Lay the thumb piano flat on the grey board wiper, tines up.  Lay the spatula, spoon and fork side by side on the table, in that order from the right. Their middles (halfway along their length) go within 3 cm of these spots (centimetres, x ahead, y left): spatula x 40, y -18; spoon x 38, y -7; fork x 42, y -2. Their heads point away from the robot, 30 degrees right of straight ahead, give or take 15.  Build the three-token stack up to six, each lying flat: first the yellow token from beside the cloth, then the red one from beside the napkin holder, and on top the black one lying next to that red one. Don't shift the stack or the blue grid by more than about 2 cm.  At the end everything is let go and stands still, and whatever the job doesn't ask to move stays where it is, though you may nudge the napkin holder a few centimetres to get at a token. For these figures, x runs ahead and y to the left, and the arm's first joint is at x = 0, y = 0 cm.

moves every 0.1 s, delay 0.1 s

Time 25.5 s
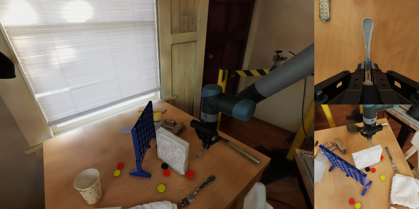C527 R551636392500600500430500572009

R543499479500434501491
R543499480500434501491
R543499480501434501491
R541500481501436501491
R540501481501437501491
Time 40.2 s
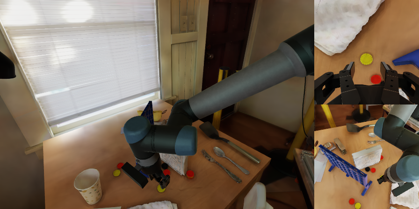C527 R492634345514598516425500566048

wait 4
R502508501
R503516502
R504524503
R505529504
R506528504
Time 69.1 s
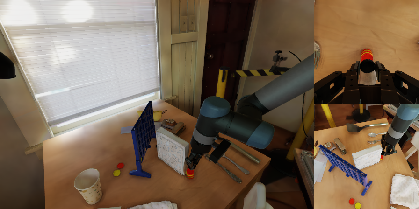C527 R528628359486598515429500430029

R495524505
R496523504
R497521502
R499517501
R500514500
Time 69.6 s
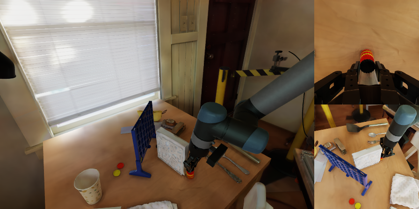C527 R527634360485598515429500430029

R500511500
R500508500
R500506500500500499519
R501504500500500499519
R501503500500500499519
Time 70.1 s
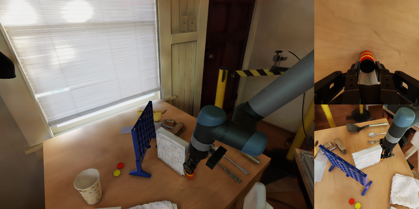C527 R527637360485598515429500430029

R500502500500500500519
R500502500500500500515
hold
hold
hold
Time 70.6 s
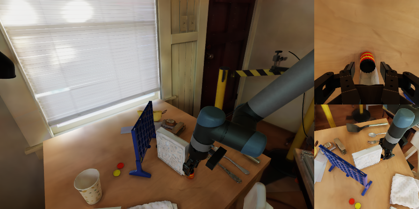C527 R527637360486598515429500430048

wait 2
R502492497
R504484495
R509463493500500500537
R513445491500500500537
R516432491500500500537
R518424491500500500537
R516432493500500500523
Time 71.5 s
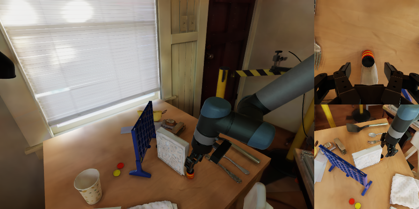C527 R530627358486598515429500430070

R513442495500500500508
R508459497
R505473499
R502484500
R500490501
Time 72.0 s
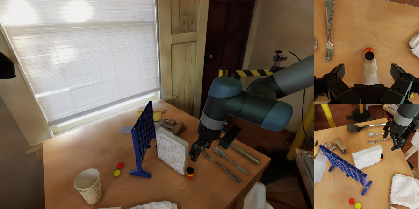C527 R533612357487598515429501430085

R499493501
R499495502
R499496501
R499497501
hold
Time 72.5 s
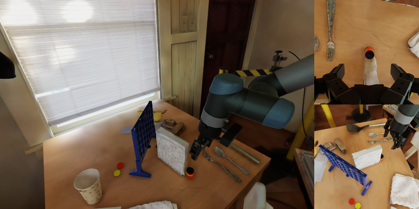C527 R534610357486598515429501430085

hold
hold
hold
hold
hold
